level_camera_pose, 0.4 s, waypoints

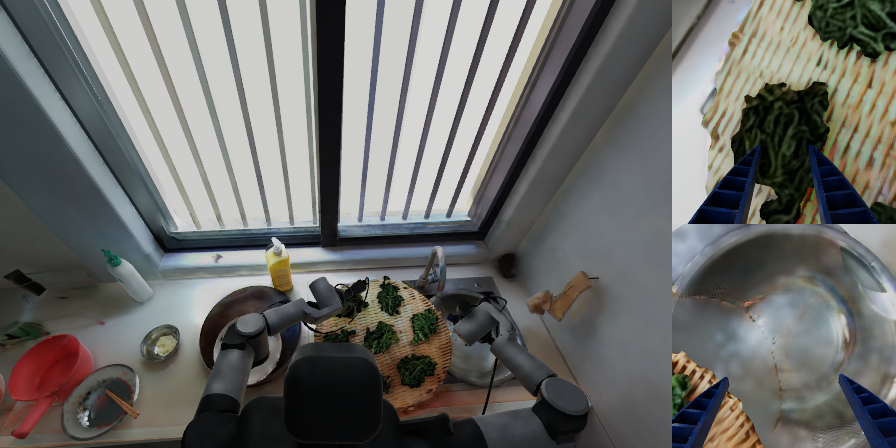R 489 1068 486, 32 88 35, 79 -4 -61, 100. L 65 1126 620, 33 86 39, 61 12 -78, 43. Camera 1367, 1 73 69, 100 -1 0
R622767371532588535579496439100 L516781405533586539561512422043

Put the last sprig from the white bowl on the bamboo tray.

L507768394533587535558511419057
